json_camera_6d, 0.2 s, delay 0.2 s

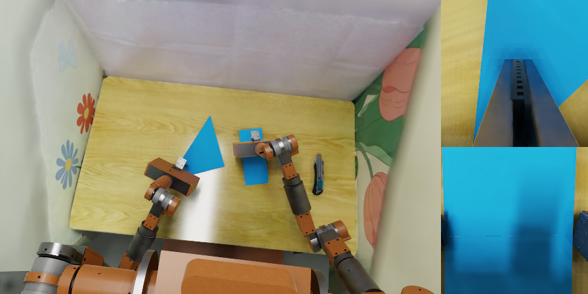R 117 -5 1292, -6 -7 100, 99 -9 5, 83. L -130 75 1266, 21 -18 96, 89 43 -12, 0. Camera 1247, 2 -31 -95
{"right": {"position": [0.117, -0.005, 1.292], "rotation": [-0.087, -0.994, -0.072, 0.995, -0.091, 0.051], "gripper": 0.083}, "left": {"position": [-0.130, 0.075, 1.266], "rotation": [0.394, -0.885, -0.250, 0.894, 0.432, -0.121], "gripper": 0.000}}

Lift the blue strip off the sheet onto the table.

{"right": {"position": [0.118, -0.004, 1.295], "rotation": [-0.088, -0.994, -0.071, 0.994, -0.092, 0.051], "gripper": 0.088}, "left": {"position": [-0.131, 0.076, 1.267], "rotation": [0.401, -0.885, -0.236, 0.893, 0.435, -0.118], "gripper": 0.000}}
